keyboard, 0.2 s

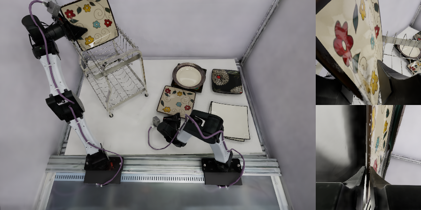R 110 950 464, 6 35 94, 6 -94 34, 8. L -361 527 717, 71 0 70, 70 -5 -71, 36. Camera 969, -1 87 49, 100 1 0

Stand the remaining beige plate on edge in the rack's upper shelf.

R> x8 L> r1 z2
